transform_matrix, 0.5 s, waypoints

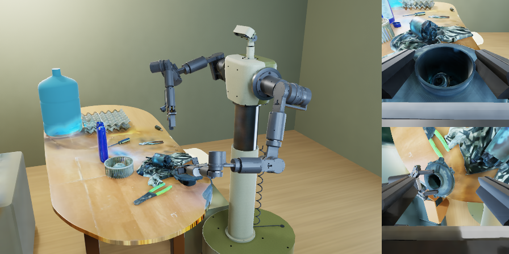R 458 61 248, 10 49 -86, -15 -85 -50, 77. L 423 210 92, 0 -94 -35, -100 0 -1, 73. Camera 944 1678 871, -32 -88 -34, -94 34 0
right matrix: 0.984 -0.147 0.098 0.458 -0.176 -0.851 0.494 0.061 0.011 -0.504 -0.864 0.248; gripper: 0.077
left matrix: -0.004 -1.000 0.003 0.423 -0.353 -0.002 -0.935 0.210 0.935 -0.005 -0.353 0.092; gripper: 0.073

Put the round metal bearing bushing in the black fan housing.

right matrix: 0.985 -0.152 0.087 0.458 -0.175 -0.854 0.490 0.061 0.000 -0.498 -0.867 0.248; gripper: 0.078
left matrix: -0.001 -1.000 0.000 0.423 -0.358 0.000 -0.934 0.216 0.934 -0.001 -0.358 0.110; gripper: 0.077
